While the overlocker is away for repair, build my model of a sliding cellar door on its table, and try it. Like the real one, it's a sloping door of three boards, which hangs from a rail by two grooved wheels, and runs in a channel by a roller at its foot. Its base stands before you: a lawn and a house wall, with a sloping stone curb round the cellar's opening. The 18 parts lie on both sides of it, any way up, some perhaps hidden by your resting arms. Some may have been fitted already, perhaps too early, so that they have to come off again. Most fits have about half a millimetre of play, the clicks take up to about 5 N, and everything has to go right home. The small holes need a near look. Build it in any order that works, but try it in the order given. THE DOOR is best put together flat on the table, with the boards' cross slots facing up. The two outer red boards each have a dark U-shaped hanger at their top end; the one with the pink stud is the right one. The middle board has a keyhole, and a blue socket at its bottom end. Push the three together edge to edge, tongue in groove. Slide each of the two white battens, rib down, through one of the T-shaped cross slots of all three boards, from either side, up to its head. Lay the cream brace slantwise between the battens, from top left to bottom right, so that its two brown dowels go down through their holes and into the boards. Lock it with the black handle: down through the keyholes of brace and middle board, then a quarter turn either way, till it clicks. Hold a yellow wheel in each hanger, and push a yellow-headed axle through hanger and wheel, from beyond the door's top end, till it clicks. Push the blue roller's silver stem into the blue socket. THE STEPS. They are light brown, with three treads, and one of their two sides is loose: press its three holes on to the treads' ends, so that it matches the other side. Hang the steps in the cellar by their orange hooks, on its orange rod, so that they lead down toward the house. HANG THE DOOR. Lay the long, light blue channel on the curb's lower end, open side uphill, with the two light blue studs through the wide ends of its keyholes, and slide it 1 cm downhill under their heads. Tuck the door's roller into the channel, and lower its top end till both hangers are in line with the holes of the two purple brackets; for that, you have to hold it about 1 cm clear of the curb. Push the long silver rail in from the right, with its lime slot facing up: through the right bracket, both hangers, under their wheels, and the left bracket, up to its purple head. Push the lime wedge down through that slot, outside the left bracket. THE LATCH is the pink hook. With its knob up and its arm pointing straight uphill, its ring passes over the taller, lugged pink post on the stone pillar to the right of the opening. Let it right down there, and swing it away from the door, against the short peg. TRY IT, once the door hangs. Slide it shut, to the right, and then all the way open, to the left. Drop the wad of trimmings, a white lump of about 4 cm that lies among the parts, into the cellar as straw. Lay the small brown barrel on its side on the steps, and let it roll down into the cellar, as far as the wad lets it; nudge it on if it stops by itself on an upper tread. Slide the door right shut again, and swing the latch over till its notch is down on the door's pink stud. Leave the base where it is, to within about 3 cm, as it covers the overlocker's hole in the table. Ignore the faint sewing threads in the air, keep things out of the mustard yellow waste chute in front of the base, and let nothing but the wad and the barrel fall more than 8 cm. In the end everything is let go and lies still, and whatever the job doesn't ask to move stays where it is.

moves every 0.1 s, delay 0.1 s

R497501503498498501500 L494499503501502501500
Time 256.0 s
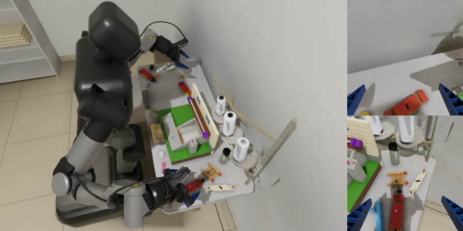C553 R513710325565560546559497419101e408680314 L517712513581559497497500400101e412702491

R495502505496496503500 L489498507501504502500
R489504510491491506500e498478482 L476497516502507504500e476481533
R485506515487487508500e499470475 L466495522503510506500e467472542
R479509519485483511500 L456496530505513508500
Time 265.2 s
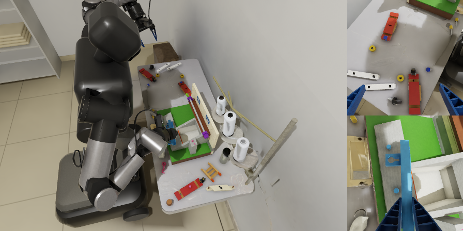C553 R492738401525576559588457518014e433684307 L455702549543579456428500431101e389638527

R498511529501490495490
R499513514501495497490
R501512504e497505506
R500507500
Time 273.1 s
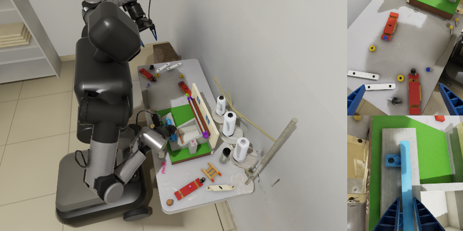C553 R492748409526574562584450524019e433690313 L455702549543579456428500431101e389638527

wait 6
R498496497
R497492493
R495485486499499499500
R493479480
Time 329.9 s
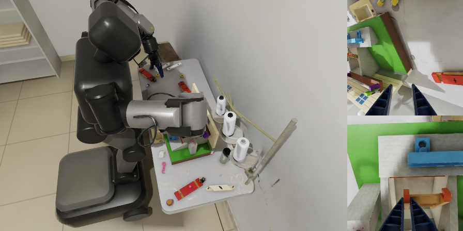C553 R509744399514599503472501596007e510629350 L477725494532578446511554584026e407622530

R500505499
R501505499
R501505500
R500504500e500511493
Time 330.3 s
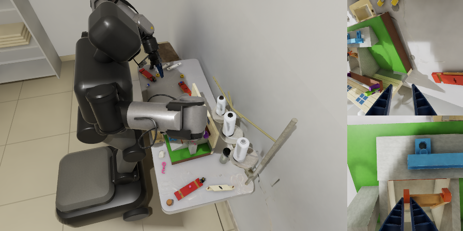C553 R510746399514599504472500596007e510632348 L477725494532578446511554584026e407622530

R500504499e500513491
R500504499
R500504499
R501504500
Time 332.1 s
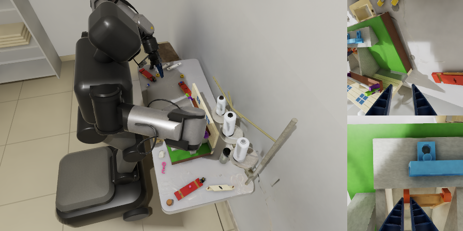C553 R509750399513599506470498595008e509640344 L477725494532578446511554584026e407622530

R497503499e498509494
R496504499e498511493
R497503500
R498502500
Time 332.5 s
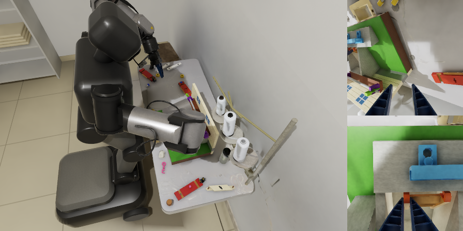C553 R508752399513599506469498595008e509642343 L477725494532578446511554584026e407622530

R500502501
R500503501
R500504501
R500503500e498508495
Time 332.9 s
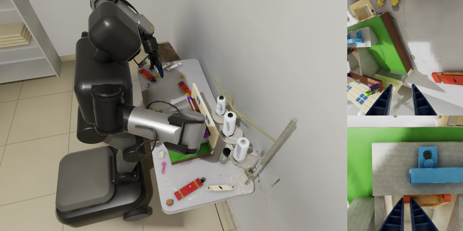C553 R508753399513599506469498595008e509643342 L477725494532578446511554584026e407622530

R500503500e498509494
R499504500
R500504500
R499504500
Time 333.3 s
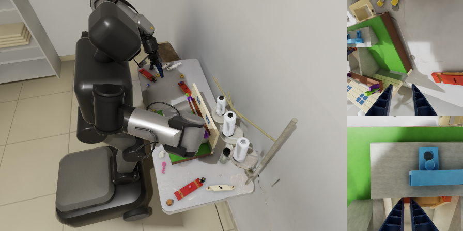C553 R508754399513599506469498595008e508646342 L477725494532578446511554584026e407622530

R499503500
R499503500
R499504500
R499505500e498508496
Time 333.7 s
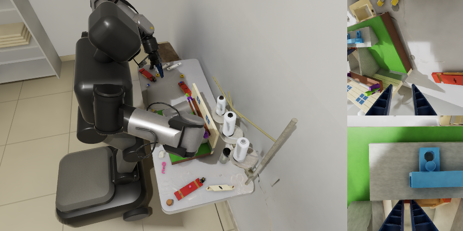C553 R508755399513599506469498595007e508647342 L477725494532578446511554584026e407622530

R499505500e497509496
R499503499
R500500500
hold
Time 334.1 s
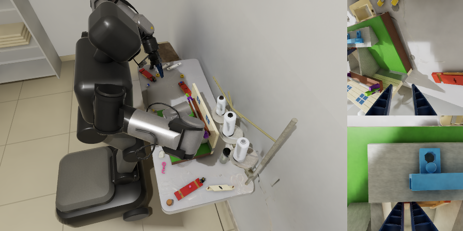C553 R508756399513599506469498595007e508649341 L477725494532578446511554584026e407622530

R500499500
hold
R500500500500500500514
R500500500500500500508
hold
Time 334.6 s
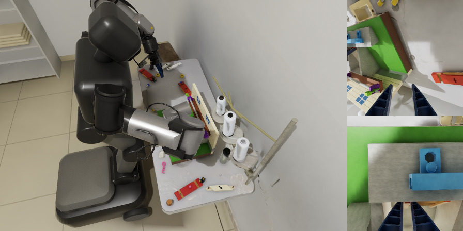C553 R508756399513599506469498595016e508648341 L477725494532578446511554584026e407622530

hold
hold
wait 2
R499494500
R498488499
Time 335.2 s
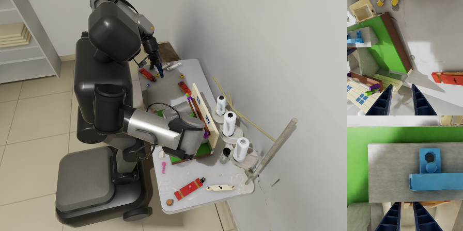C553 R508755399513599506469498595015e508647340 L477725494532578446511554584026e407622530

R497469498
R495454498
R499469501
R502490502
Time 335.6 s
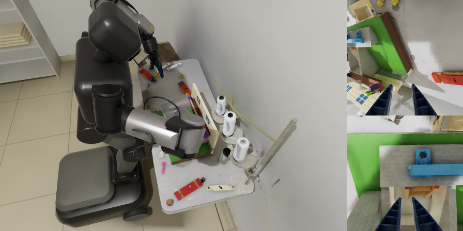C553 R506742399513599506469498595015e508640338 L477725494532578446511554584026e407622530

hold
hold
R501494497500501500500
R502488494500502500500
R508477487500506499500
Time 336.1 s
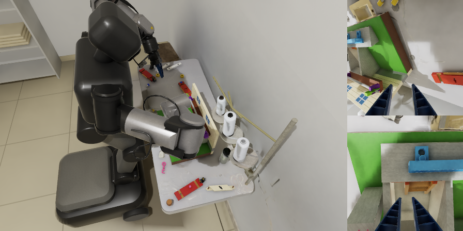C553 R507740397512599506471498596015e507637335 L477725494532578446511554584026e407622530

R512469481499509499500
R518465473499513499540
R521464468500515499540
R523467463501518498528
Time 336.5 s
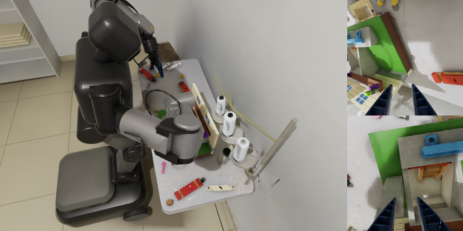C553 R513727386513599502489499599049e501628325 L477725494532578446511554584026e407622530

R523470461501519498509
R521473458502521498500
R521475457503522498500
R519477455503524498500
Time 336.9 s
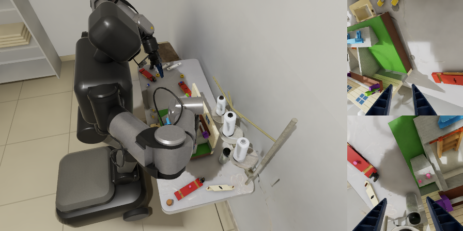C553 R521716369515599501518496598057e490621311 L477725494532578446511554584026e407622530

R519477455504525497500
R515479455506525497500
R513481455507526497500
R510485456507527497500
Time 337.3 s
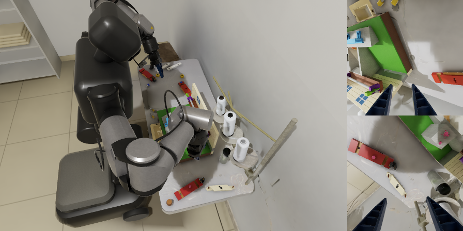C553 R527707351519598502552488584057e475618300 L477725494532578446511554584026e407622530

R507487458508526497500
R503491460510526498500
R501495461510527498500
R497499464510526498500
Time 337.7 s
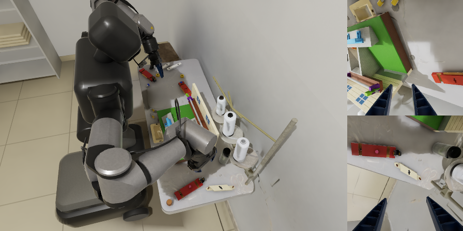C553 R529703335524597508579476556057e459617294 L477725494532578446511554584026e407622530

R495502467511525498500
R492507470513526498500
R490510472513526498500
R487515476513525498500e469507496
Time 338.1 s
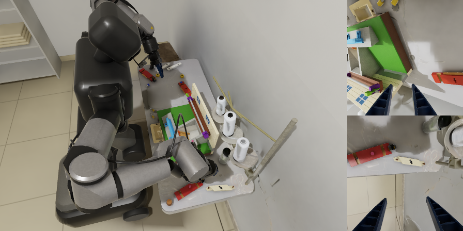C553 R527704323532593515592466518057e446617292 L477725494532578446511554584026e407622530

R486518480514524498500e471509497
R485523487516523499500
R484526489516523499500
R482531492516523499500
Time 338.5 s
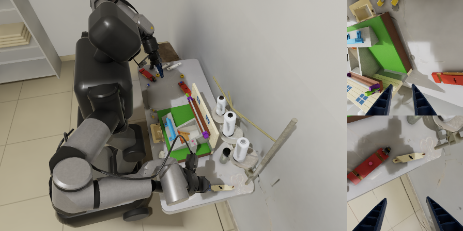C553 R522713317542588523590463477057e436620291 L477725494532578446511554584026e407622530

R480535496516523500500
R478540502517521501500
R479542506518520501500
R480545509517519501500
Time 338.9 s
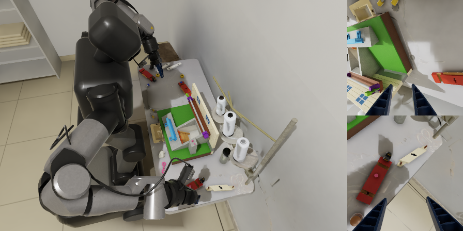C553 R514728317550581530577474442057e430627290 L477725494532578446511554584026e407622530

R483546514516518500500
R485547517516516500500
R487549518515513501500
R491545518513511501500
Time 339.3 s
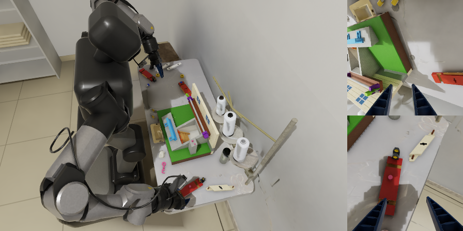C553 R507748323557575535561490421057e422646292 L477725494532578446511554584026e407622530

R494540516510509500500
R496529511507506500500
R497519507505504500500
R500508502502502500500
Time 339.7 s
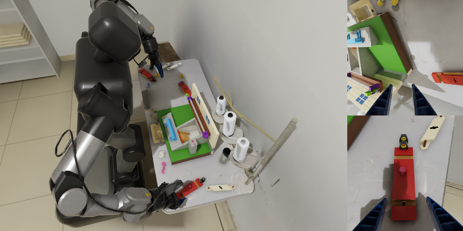C553 R504761327560571537554499416057e416663298 L477725494532578446511554584026e407622530

R500503500
hold
hold
hold
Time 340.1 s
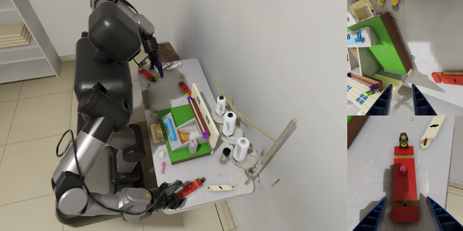C553 R504762328560571537553500415057e416665299 L477725494532578446511554584026e407622530

R502503502
R504506503
R504506504
R504506504
R504505504
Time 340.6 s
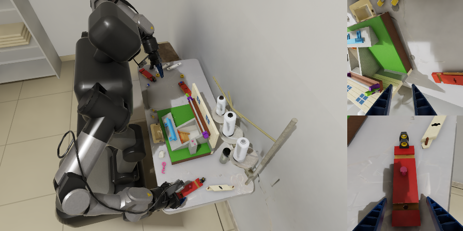C553 R506764329560571537553500415057e417666299 L477725494532578446511554584026e407622530

R504505502
R503504502
R503504502
R503504502
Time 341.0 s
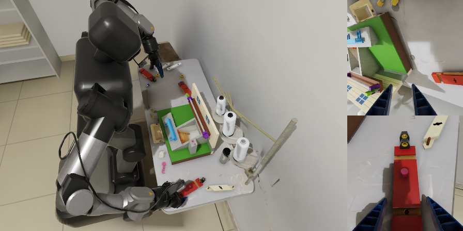C553 R507766330560571537553500415057e419668299 L477725494532578446511554584026e407622530

R503503501
R502503501
R502503501
R502503501
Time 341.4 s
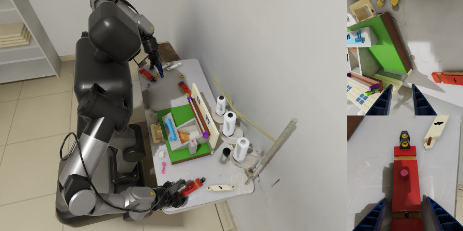C553 R508767331560571537553500415057e420669299 L477725494532578446511554584026e407622530

R503503501
R503503501
R502502502
R501502501
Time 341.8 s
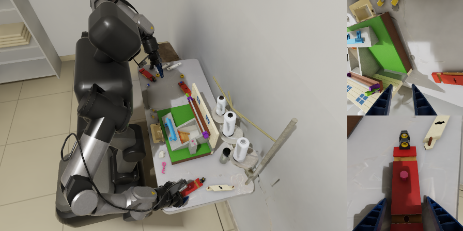C553 R509768331560571537553500415057e421670299 L477725494532578446511554584026e407622530

R502503501
R502503501
R502503502
R501502501
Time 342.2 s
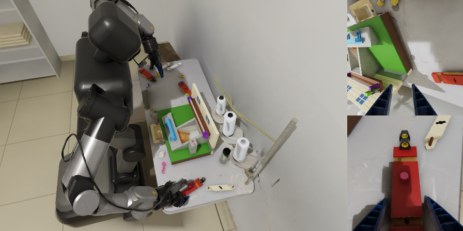C553 R510769332560571537553500415057e422671300 L477725494532578446511554584026e407622530

R501501501500501500460
R500500500500501500460
R500500501500500500460
R500500501500500500460
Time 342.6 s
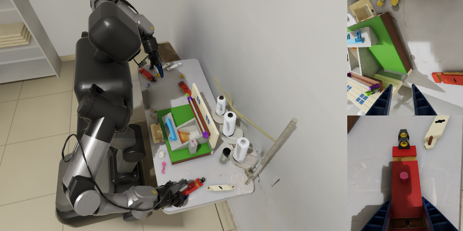C553 R510769332560571537552500415042e423671299 L477725494532578446511554584026e407622530

R500499500500500500460
R500500500500500500460
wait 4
R500493500
R500486500
R501474505500498500490
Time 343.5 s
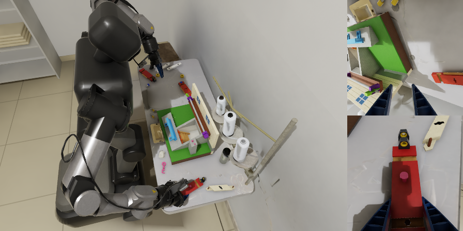C553 R511766332561571537552500414042e424666297 L477725494532578446511554584026e407622530

R500465509501497500490
R502458518502494500490
R504456524503493500490
R506457532504490500490
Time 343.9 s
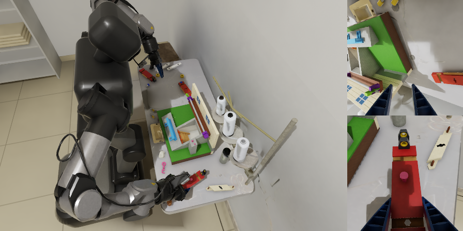C553 R512750339558569543557503418042e430653291 L477725494532578446511554584026e407622530

R505460536504489500490
R506462539504488499490
R506465541505487499490
R505466542505487500490
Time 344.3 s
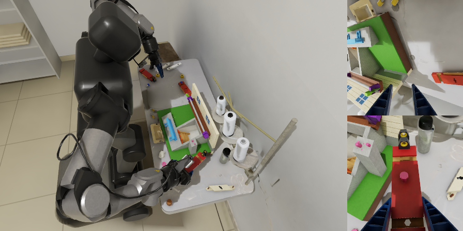C553 R514734355549566557570508429042e439643288 L477725494532578446511554584026e407622530

R506465543505486499490
R503466545504484498490 L498500494499501500530
R502466545504484498490 L497500487497502501530
R499467545503482498490 L493500473495506502516
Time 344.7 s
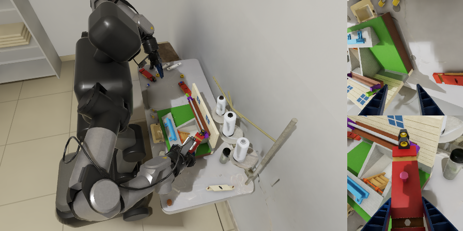C553 R514721373536562570584512447042e448639289 L476725492530577444511555583053e408624530

R499467544503482498490 L491500462493509503500
R496467544502480497490 L488500452492512504500
R493467543502478496490 L486500448493514504500
R491470541501476496490e530514509 L484499447494516504500
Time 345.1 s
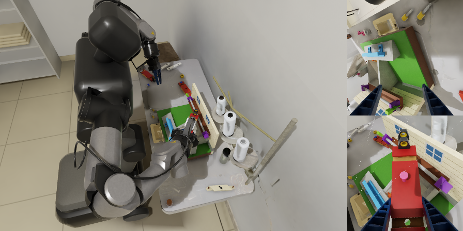C553 R511708390515559579596511474042e460640291 L471725474516572433520564574055e410632531

R492473538499476495490 L482499449495517504500
R492477533498475494490 L481501450499519503500
R490481529497473493490 L481503451502521502500e522538498
R491490521495474493490 L487503454506522499500e530539495
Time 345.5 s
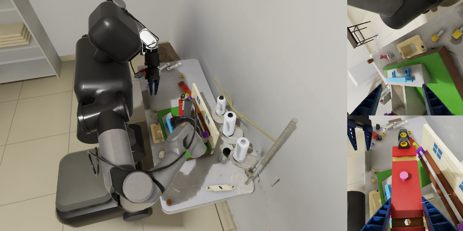C553 R505701403488562577599505511042e473647297 L462727453492572431534567566055e418644531

R491497515493474492490 L493504458509521495500
R494507507491475492490 L504503462513519490500
R497513501490476492490 L512503466515517487500
R500524494489478492490 L524497468514513482500
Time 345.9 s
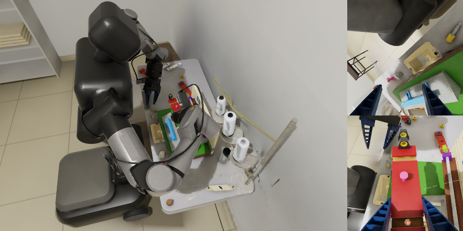C553 R501704405469574560588499547042e486654308 L463729438485585450558549565055e434657526

R503532491489480493490 L531492469512509480500
R503535490490485495490 L535484469509504478500
R504535492492489495490 L536479468506501478500
R502526494494493497490e508495508 L532476468503500479500
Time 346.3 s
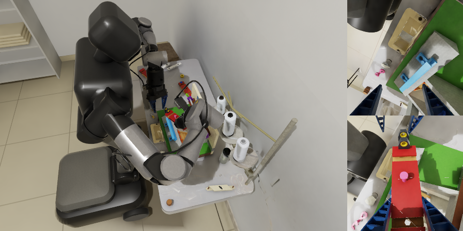C553 R503719401466585540575499567042e493657316 L478724426510593464572519567055e453661516

R501517496496497499490e507490504 L530474468500499480500
R503508497 L524482472499499485500e528489477
R501502499 L519491476498498489500e524486480
L514500485500499493500
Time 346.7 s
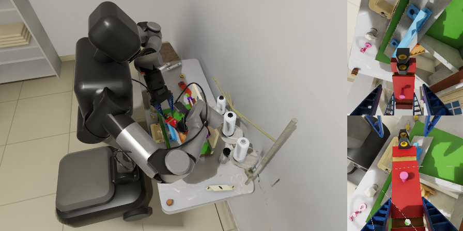C553 R503723400465587536573501569042e495656318 L490716414533587464571502570055e464661506

Re503488499 L507506491
Re503488499 L504505497
R502500498 L501502499e502493500
Le502493501
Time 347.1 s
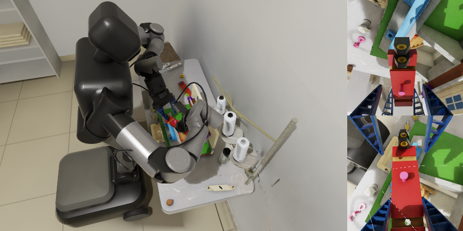C553 R503723400466587536573500569042e496654318 L491718411534587464572501570055e467660503

L501500501
hold
hold
hold
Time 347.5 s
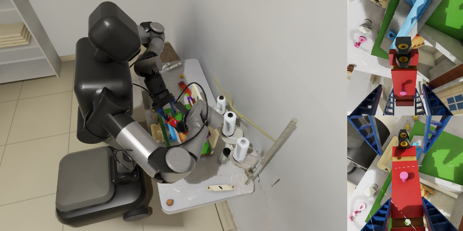C553 R503723400465587536573501569042e496654318 L491718412534587464572501570055e468659503

hold
hold
hold
L504507499500500499500
L507513497
